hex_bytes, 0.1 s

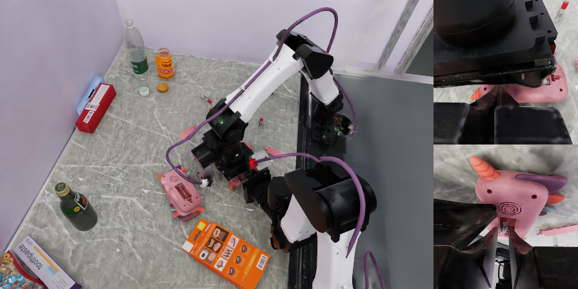R 99 815 514, 22 97 1, -54 11 83, 17. L 75 811 478, -50 21 84, 86 -1 51, 0. Camera 850, 1 81 59, 100 -1 0

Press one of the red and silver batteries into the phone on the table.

8077FA7E27E28CE822D11800800800800800800FFF
